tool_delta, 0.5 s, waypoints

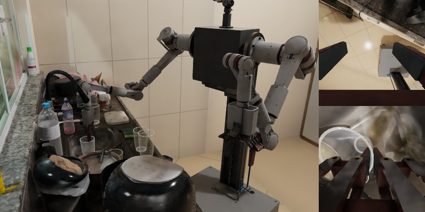R -401 726 1420, -1 100 -5, 14 5 99, 5. L 258 472 775, 3 100 -1, -68 3 73, 78. Base. Head -34 49. Camera 730, 0 34 94, 100 0 0

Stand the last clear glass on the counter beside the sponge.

R484504416500500500495 L500500500 B500500500 E501500
